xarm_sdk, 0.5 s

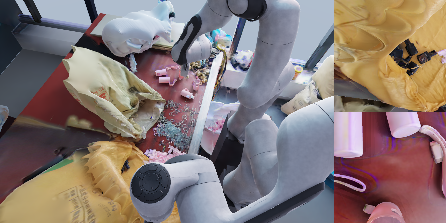R 342 -413 73, 12 2 -99, 12 -99 0, 16. L 298 361 312, 0 -1 -100, 2 -100 1, 78. Camera 248 471 1002, 11 -53 -84, -98 -20 0
right.set_servo_cartesian([342.1, -413.0, 72.7, -179.7, -6.8, 6.9])
right.set_gripper_position(176)
left.set_servo_cartesian([298.4, 360.8, 311.9, 179.6, 0.1, 0.9])
left.set_gripper_position(850)

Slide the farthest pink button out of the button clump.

right.set_servo_cartesian([341.0, -412.3, 74.7, -179.7, -7.2, 6.8])
right.set_gripper_position(339)
left.set_servo_cartesian([298.5, 360.8, 311.9, 179.6, 0.1, 0.9])
